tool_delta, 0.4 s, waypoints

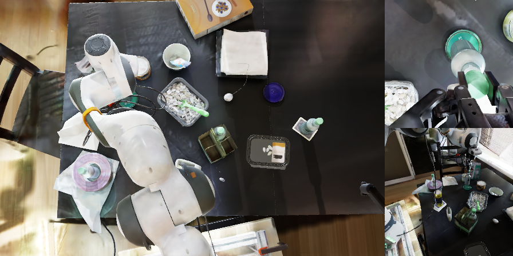R -266 1147 371, -5 100 -1, -76 -3 64, 26. Camera 1352, 0 98 18, 100 0 0

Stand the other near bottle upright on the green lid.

R497512514504497502474
